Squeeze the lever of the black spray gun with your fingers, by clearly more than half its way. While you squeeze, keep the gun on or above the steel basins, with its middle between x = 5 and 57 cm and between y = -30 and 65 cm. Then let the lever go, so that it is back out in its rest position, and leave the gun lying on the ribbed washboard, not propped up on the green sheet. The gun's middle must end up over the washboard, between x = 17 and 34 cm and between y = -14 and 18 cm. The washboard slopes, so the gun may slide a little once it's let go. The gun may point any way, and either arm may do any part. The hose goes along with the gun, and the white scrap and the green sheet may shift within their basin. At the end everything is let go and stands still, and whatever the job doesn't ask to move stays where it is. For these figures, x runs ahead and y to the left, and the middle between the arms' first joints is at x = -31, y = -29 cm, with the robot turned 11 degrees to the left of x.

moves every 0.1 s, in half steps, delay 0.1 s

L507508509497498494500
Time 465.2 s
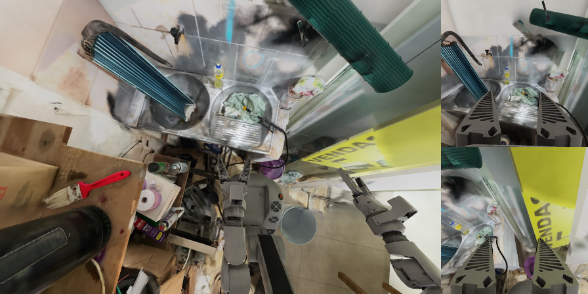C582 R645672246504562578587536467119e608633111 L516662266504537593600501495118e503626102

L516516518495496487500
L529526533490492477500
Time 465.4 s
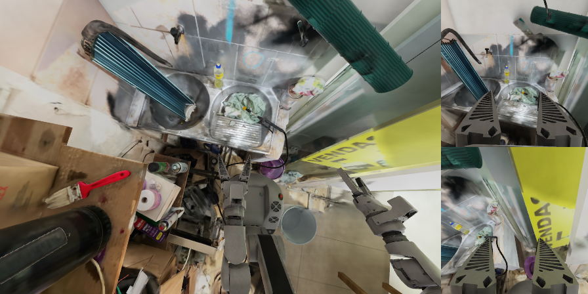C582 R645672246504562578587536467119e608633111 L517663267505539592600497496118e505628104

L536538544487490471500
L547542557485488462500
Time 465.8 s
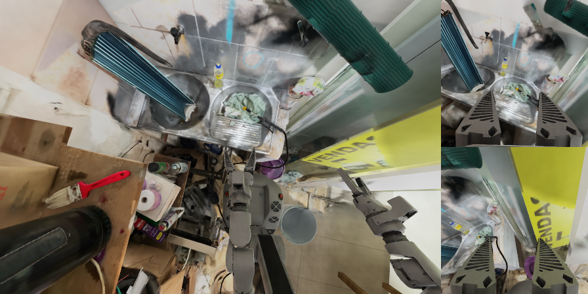C582 R645672246504562578587536467119e608633111 L524672275507547588597477505118e514639116

L558548568482486456500e565544603
L556554564482486458500
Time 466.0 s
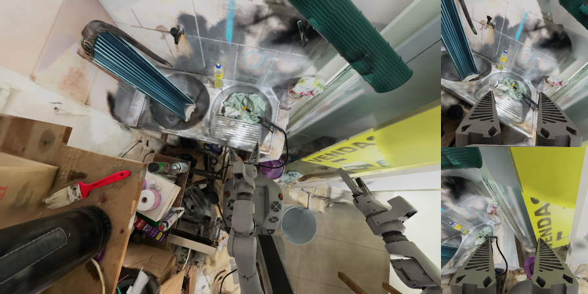C582 R645672246504562578587536467119e608633111 L530678281511552585592462512118e522644126

L562552562482486456500
L567556559478484456500
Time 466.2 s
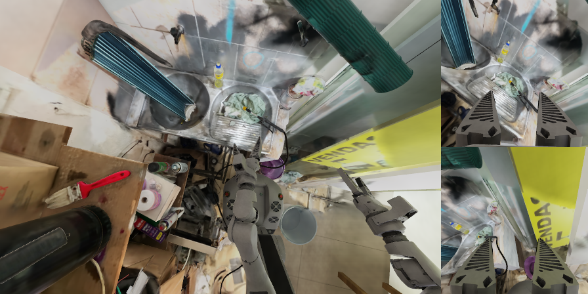C582 R645672246504562578587536467119e608633111 L536686288515557581582448521118e530647138

L569556557474486459500e505518591
L563562552473488463500
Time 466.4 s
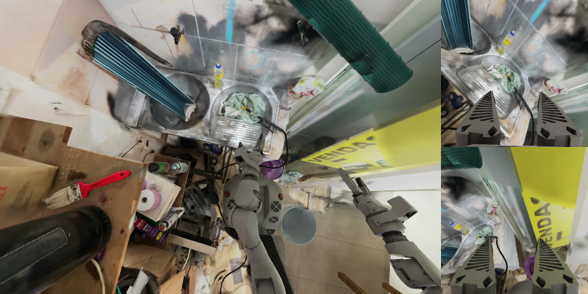C582 R645672246504562578587536467119e608633111 L542691291519561577574440529118e533648144

L559564552473488465500
L566564548474488461500
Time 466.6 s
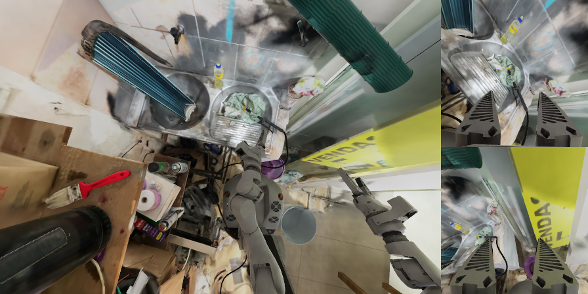C582 R645672246504562578587536467119e608633111 L548698296524566572565434539118e533649153

L566564548474486461500
L562560544475488465500
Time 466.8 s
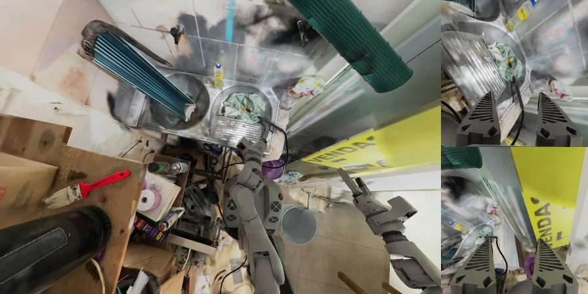C582 R645672246504562578587536467119e608633111 L555706300530569566553430548118e533650161

L556554542477490470500
L547540535482492474500
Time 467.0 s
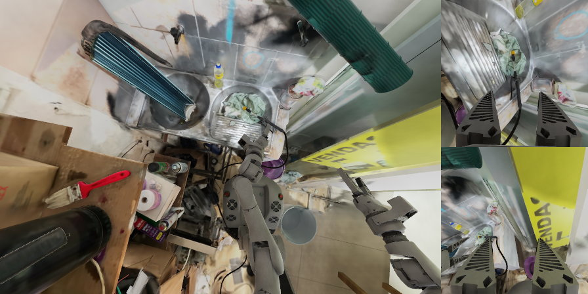C582 R645672246504562578587536467119e608633111 L561713303536571561543430557118e533649168

L541530530486492479500e473498548
L528520521489494485500e467500531
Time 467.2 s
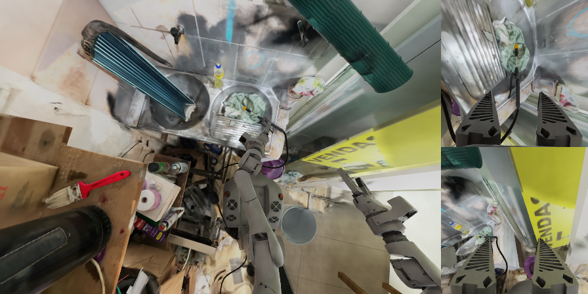C582 R645672246504562578587536467119e608633111 L568717307542570557532429563118e531649175

L505522511493496493500
L501510506
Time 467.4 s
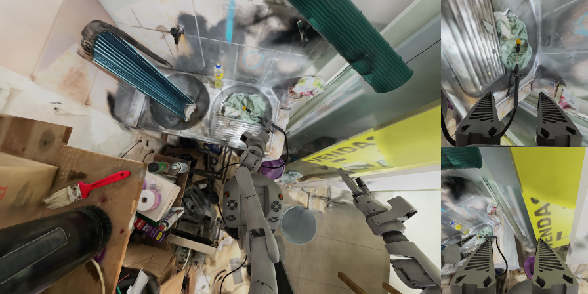C582 R645672246504562578587536467119e608633111 L568719308543571556530431565118e529649177

L503500506
L500496504
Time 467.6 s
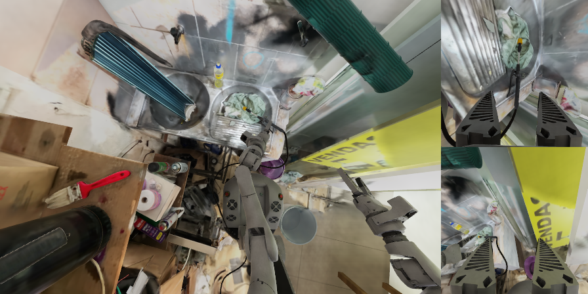C582 R645672246504562578587536467119e608633111 L569720308543571555530431566118e528649178

L500498504
hold
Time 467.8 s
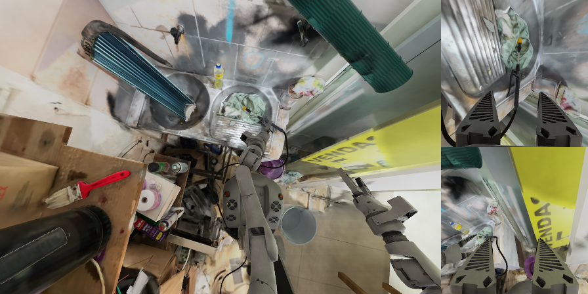C582 R645672246504562578587536467119e608633111 L569720308543571556529431566118e528649178

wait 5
L505512511500498504465
L508524523499498508465
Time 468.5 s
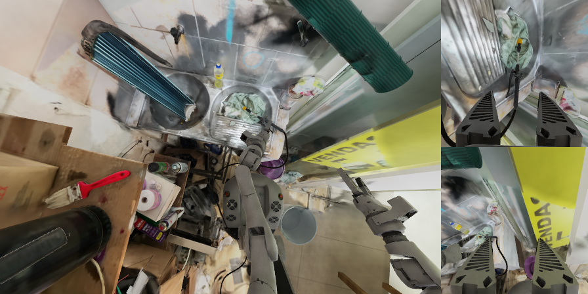C582 R645672246504562578587536467119e608633111 L569720309542571556529431566109e528649178

L517538536499498512484e478492538
L520548546498496516500e475488554
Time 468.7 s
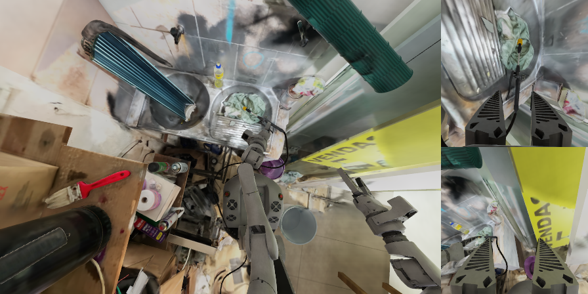C582 R645672246504562578587536467119e608633111 L570723312540572556531432566080e528648181

L512558547498494516500
L516556546499496512500
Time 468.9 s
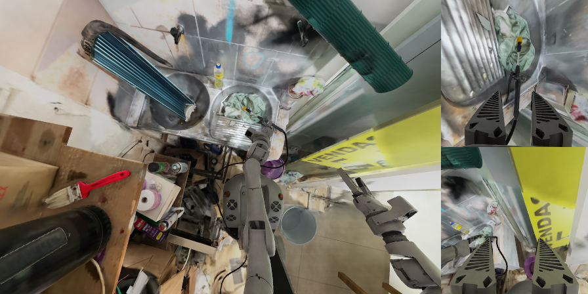C582 R645672246504562578587536467119e608633111 L573728316535575556533434567082e525646187

L525544536499500506500
L523532528e480474560
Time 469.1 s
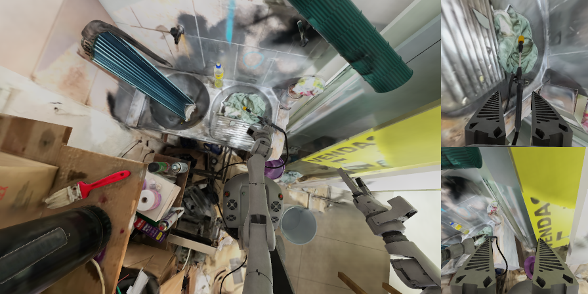C582 R645672246504562578587536467119e608633111 L575734320532576556534435568082e525644193

L516522520e479478548
L498522516
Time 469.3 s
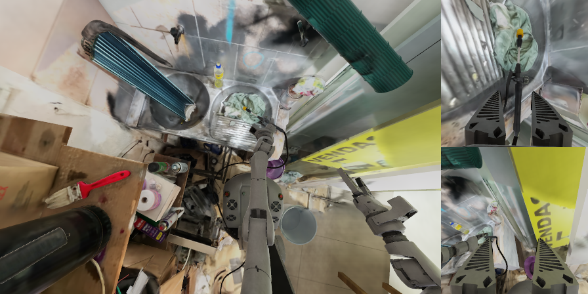C582 R645672246504562578587536467119e608633111 L578738323532576556535435568082e523641199

L503512512
L507506507
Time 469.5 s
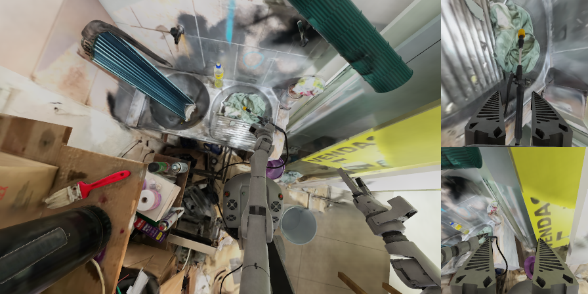C582 R645672246504562578587536467119e608633111 L578739324532576556534435568082e522640202

L504502504
hold
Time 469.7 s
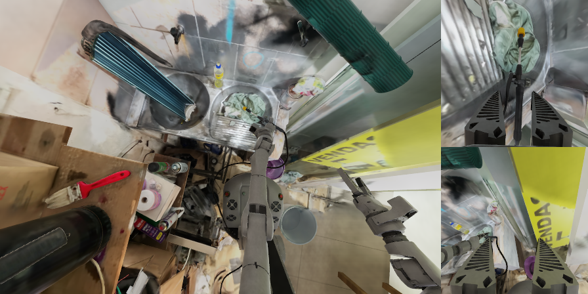C582 R645672246504562578587536467119e608633111 L578740324532576556534435568082e522639203

hold
hold
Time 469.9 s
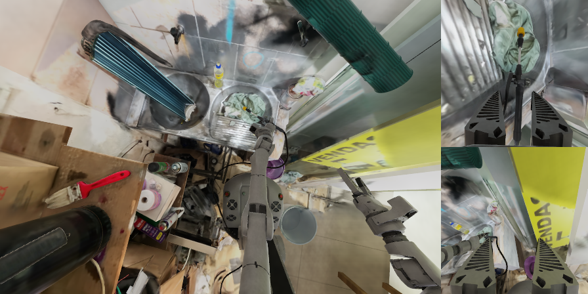C582 R645672246504562578587536467119e608633111 L578740325532576556534435568082e522639204

hold
L500502498502500502460
L500502500502500502460
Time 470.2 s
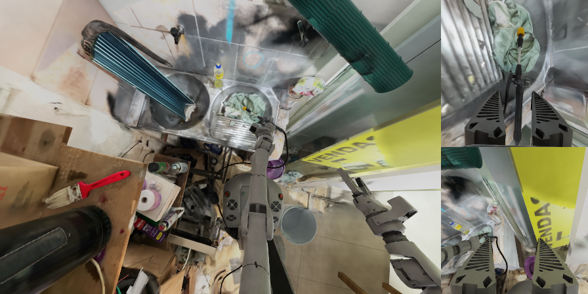C582 R645672246504562578587536467119e608633111 L578740325532576557535435568073e522639203

L500502498500500500460
L504500496498502500460
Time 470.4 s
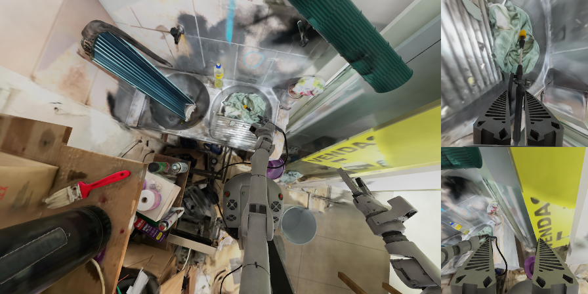C582 R645672246504562578587536467119e608633111 L578740325531576557535435567038e523639203

L505502494498502500465
L504502496500500498465
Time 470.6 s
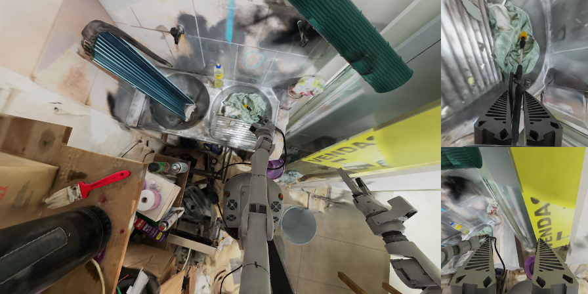C582 R645672246504562578587536467119e608633111 L578740325531576557535435568036e522639203

L504502496500500498465
L504502496
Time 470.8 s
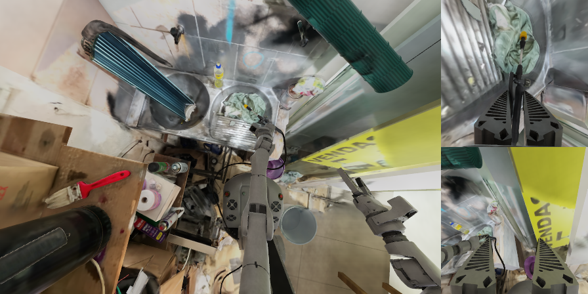C582 R645672246504562578587536467119e608633111 L578740325531576557535435567036e522639203

L504502496
L504502496
L504500496
L504500496
L504502496
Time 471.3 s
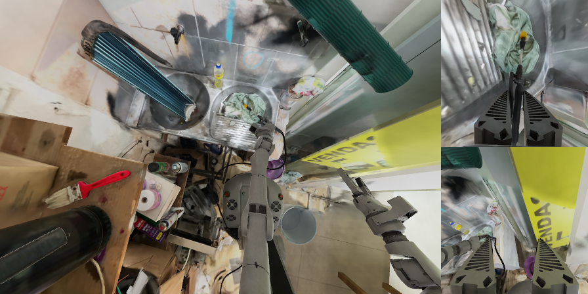C582 R645672246504562578587536467119e608633111 L578740325531576557535435567036e522639203

L504502498
L504500498
L504500496
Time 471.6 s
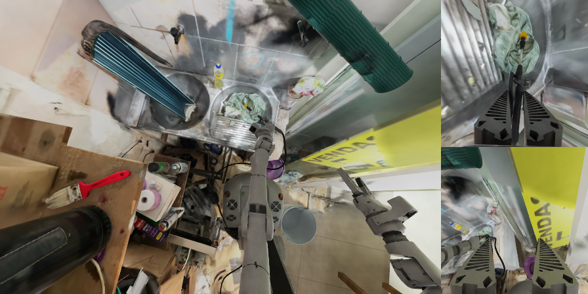C582 R645672246504562578587536467119e608633111 L578740325531576557535435567036e522639203

L504500496
L500486496
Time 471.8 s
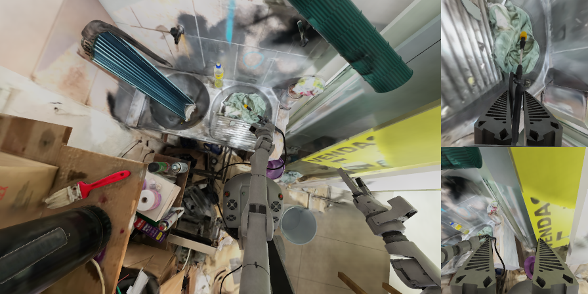C582 R645672246504562578587536467119e608633111 L578740325531576557535435567036e522639203

L497472494498498500490
L485456491498494502490
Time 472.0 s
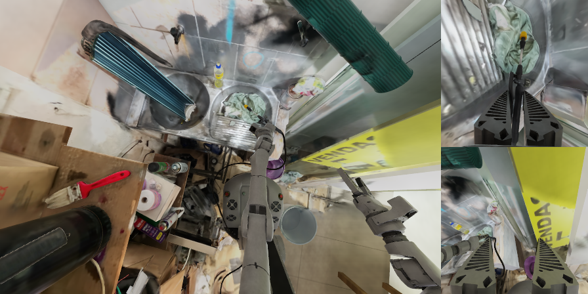C582 R645672246504562578587536467119e608633111 L578738324531576556535436568036e523640201

L471448487496492504490
L443466470491484505490e492524453
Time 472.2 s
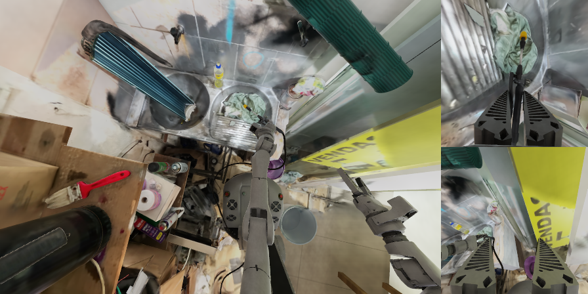C582 R645672246504562578587536467119e608633111 L575732322529578555535438570036e524642197

L416486458489478509490e485524450
L388506449487474513490
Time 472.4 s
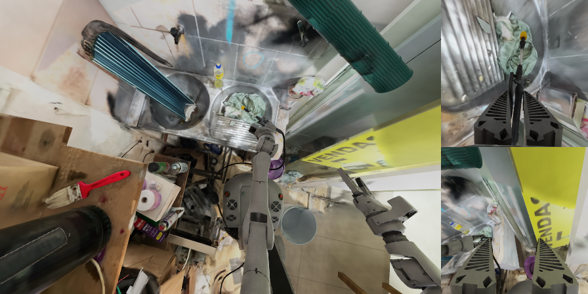C582 R645672246504562578587536467119e608633111 L571730319525580554532440574036e524644193

L390506447485474511490
L396508448485476511490
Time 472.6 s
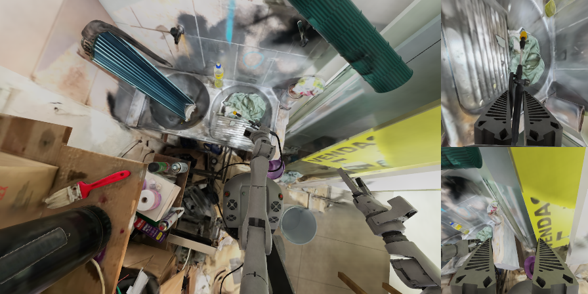C582 R645672246504562578587536467119e608633111 L557731312515585551526447581036e523647187

L398508450487476513490
L417518460487474513490e497504490
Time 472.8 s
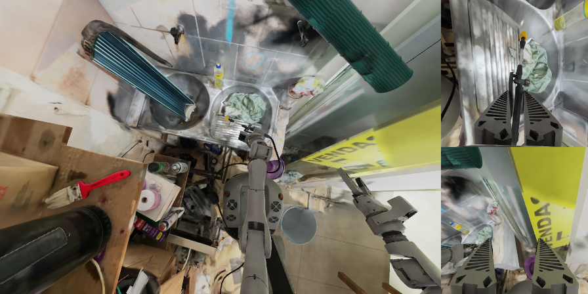C582 R645672246504562578587536467119e608633111 L547732307508588547522452585036e522648184

L435530470485472513490e532494505
L458534482487476513490
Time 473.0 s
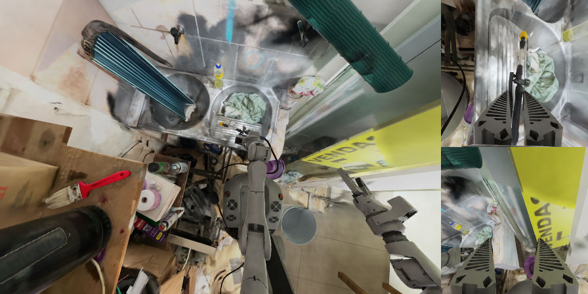C582 R645672246504562578587536467119e608633111 L538736303498591542516459590036e525647184

L497526494489482507490
L496518504493486505490
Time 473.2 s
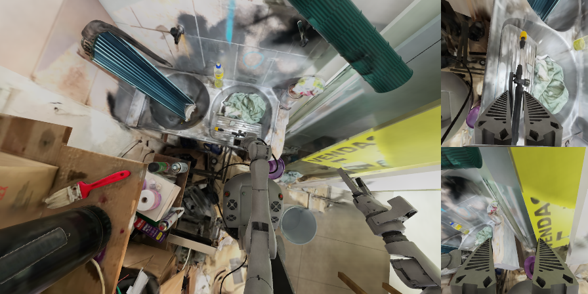C582 R645672246504562578587536467119e608633111 L539739301494592538511463592036e528646187

L489512507496488504490
L490508503498492504490e490492523
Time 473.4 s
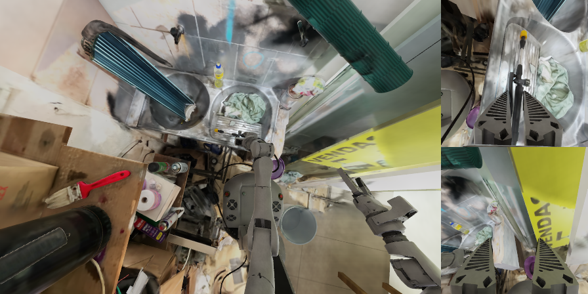C582 R645672246504562578587536467119e608633111 L538741302492593536508465593036e528645189

L492504503498494504490e486494519
L486502503
